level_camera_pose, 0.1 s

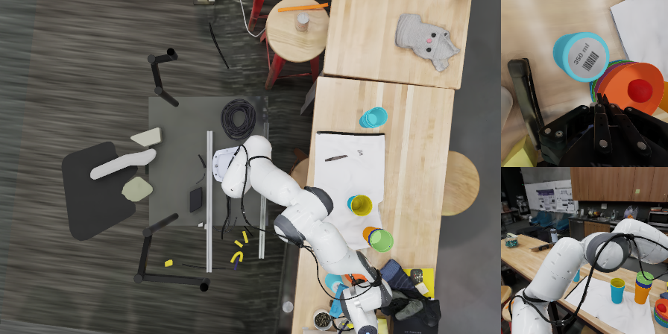R 391 1919 -483, 6 96 27, 26 -27 93, 4. Camera 2015, -2 100 0, 100 2 0
R598980129506596527526473593004

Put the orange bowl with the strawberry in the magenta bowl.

R598980129506596526525473593000
